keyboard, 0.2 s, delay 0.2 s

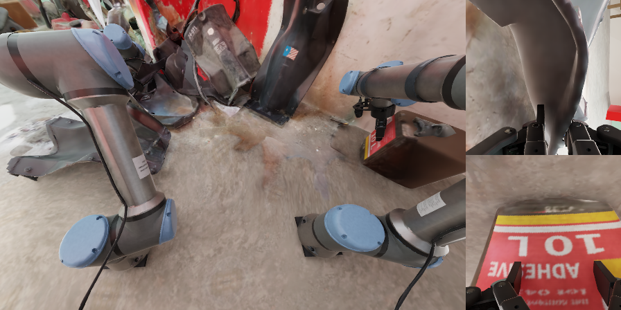R 708 530 479, 45 85 -28, 52 1 86, 70. L -545 476 550, -35 49 -80, -29 -87 -41, 17. Camera 659, 2 83 55, 100 -2 0

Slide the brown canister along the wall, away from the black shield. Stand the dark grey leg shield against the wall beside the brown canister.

R> a16 r22 w9 e1 j1 x13 L> d44 r14 w4 q6 l1 x17
